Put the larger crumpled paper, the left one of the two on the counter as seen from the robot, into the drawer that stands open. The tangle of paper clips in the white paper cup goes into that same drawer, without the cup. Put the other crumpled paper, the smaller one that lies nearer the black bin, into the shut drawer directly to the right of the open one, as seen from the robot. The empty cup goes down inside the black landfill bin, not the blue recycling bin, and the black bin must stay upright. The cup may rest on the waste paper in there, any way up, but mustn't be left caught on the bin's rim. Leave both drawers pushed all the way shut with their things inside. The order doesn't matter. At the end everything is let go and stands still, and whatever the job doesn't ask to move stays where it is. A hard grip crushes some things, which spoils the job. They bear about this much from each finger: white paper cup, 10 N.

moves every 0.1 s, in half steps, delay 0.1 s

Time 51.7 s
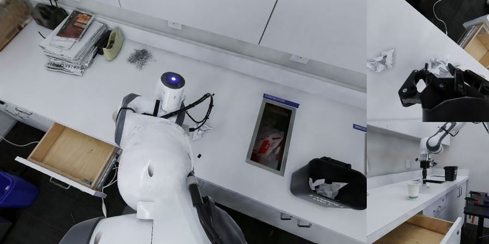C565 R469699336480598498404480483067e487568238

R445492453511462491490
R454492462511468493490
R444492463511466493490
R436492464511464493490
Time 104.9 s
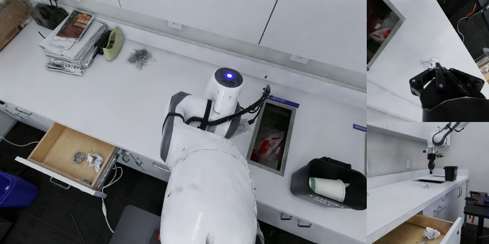C565 R515684329496600502408497461000e494562225

R427510488500518496500
R419512489501520494500
R433510488501516494500
R431514488501516494500
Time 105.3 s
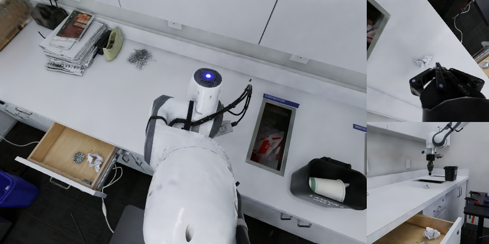C565 R505686330496600501406497467000e492562226

R429516490500518496500
R420520493500520496500
R434518494500516496500
R432520494500518496500
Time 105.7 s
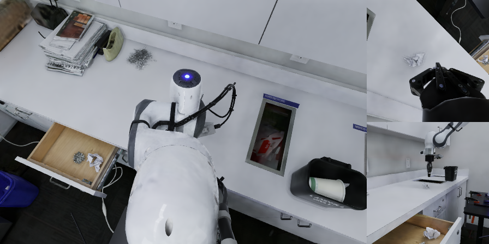C565 R493687330497600501404497474000e490562226

R428522496500518496500
R420524497500520496500
R436522497500516496500
R432522496500516496500
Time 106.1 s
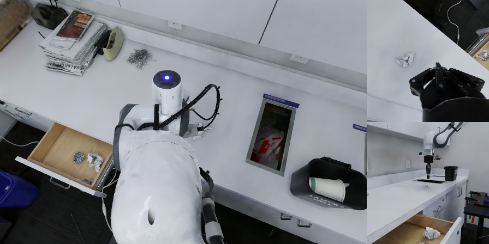C565 R481690331498600500402498481000e488563228

R430522496502518496500
R418524495502520496500
R438518495502516496500
R437520491502514496500
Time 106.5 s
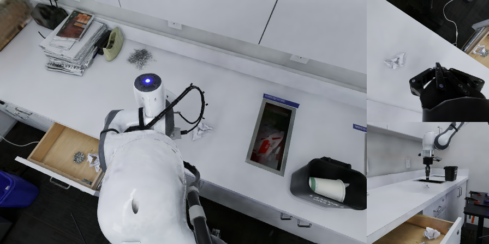C565 R469692331498600501401498488000e486564230

R433520488502516496500
R423524485502518496500
R414526478502518496500
R410526474502518496500
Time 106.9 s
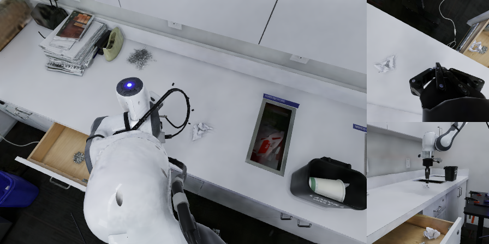C565 R458695330499600501400499495000e483565232

R413526470502518496500
R417526466505518494500
R420526461505518494500
R420526457505518494500
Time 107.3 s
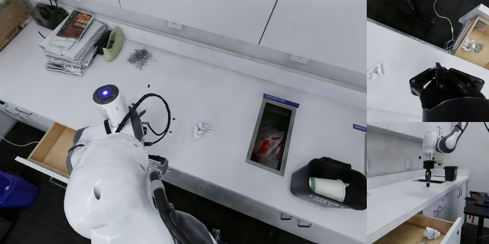C565 R444698326501600502400501502000e479566233

R423526449505518494500
R426526443507516495500
R428526439507516495500
R453520452504512496500
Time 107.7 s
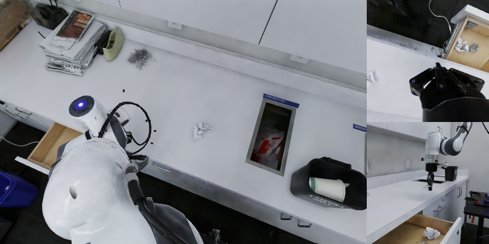C565 R429701320503600504401503510000e475567234

R456520449504512496500
R456520447506512497500
R445524437507514495500
R456520445506510497500
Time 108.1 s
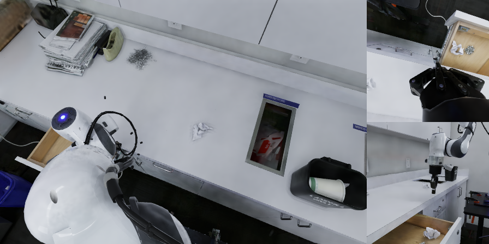C565 R420704313505600505401504515000e471567233

R452520442506510497500
R453520440506512497500
R447522436507514495500
R458520445504512496500
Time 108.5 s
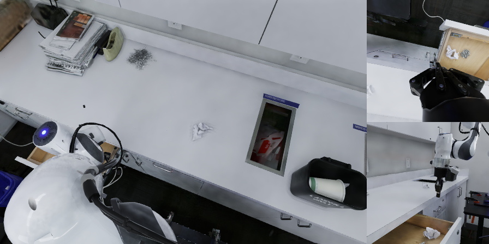C565 R412706307506600507402505519000e468567233

R456520443506510497500
R456522443507512495500
R449524438507512495500
R460520447505510494500
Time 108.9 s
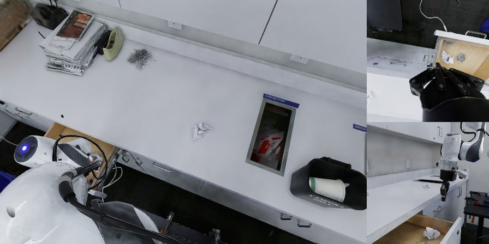C565 R401709298508599509403506524000e464568232

R458520449505510494500
R455520451507512495500
R448520446507514493500
R461518457505512493500
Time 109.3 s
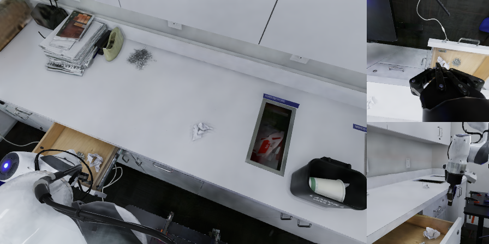C565 R393711291509599511404506527000e460569232

R459518455505512491500
R457520457507512491500
R451522452507512491500
R460520459505512493500
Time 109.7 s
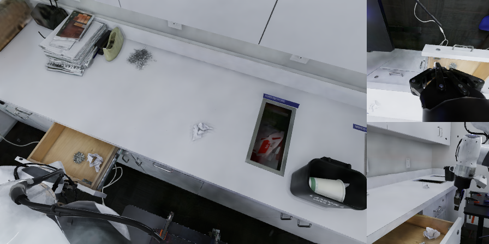C565 R384713283511599512405507531000e455571231

R466518464505510493500
R473516473505510493500
R478514477507508493500
R482512480507508493500
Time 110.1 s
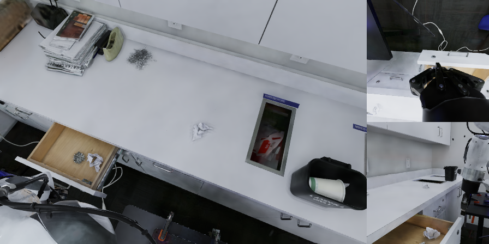C565 R377715277513598513407508535000e450573231

R488510483505508493500
R493508487505506493500
R497508490505506493500
R499508492505506493500
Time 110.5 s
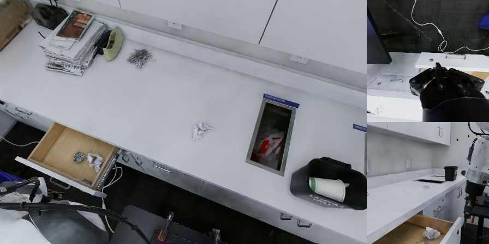C565 R373716274514598513407508537000e447575231

R499508490505506493500
R499508490505504494500
R503506492505504494500
R506504497505504494500
